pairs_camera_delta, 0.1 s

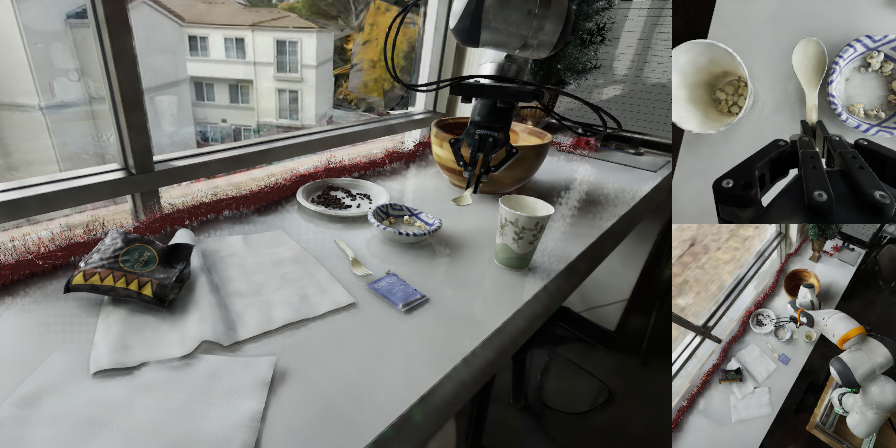R 263 -72 769, -20 97 16, -84 -25 49, 11. Camera 384, 3 -89 -45

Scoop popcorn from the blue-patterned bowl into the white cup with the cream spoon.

position x=-36 y=-14 z=+24 rotation rx=+1.8 ry=+13.4 rz=+6.0 grip=-11
